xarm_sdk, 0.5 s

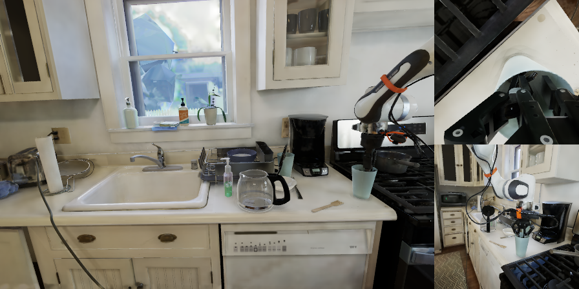R 462 -254 111, -3 1 -100, -28 96 2, 22. Camera 49 677 453, 85 -47 -23, -49 -87 -4
arm.set_servo_cartesian([461.9, -254.2, 111.1, 178.9, -1.5, -163.4])
arm.set_gripper_position(210)

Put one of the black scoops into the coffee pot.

arm.set_servo_cartesian([461.2, -258.1, 109.6, 179.9, 0.1, -162.9])
arm.set_gripper_position(0)
